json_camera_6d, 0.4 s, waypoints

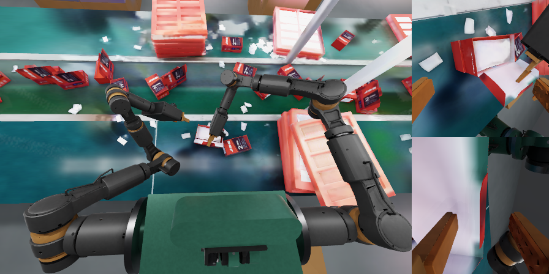R 16 22 704, -36 87 34, -6 35 -94, 36. L -113 -75 689, 60 22 77, 78 7 -63, 72. Camera 857, 5 -31 -95
{"right": {"position": [0.016, 0.022, 0.704], "rotation": [0.931, 0.357, 0.075, -0.057, 0.345, -0.937], "gripper": 0.036}, "left": {"position": [-0.113, -0.075, 0.689], "rotation": [0.190, -0.973, 0.131, 0.777, 0.067, -0.625], "gripper": 0.072}}

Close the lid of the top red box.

{"right": {"position": [0.017, 0.021, 0.703], "rotation": [0.937, 0.324, 0.129, -0.097, 0.597, -0.796], "gripper": 0.072}, "left": {"position": [-0.113, -0.074, 0.689], "rotation": [0.195, -0.972, 0.129, 0.777, 0.072, -0.625], "gripper": 0.072}}
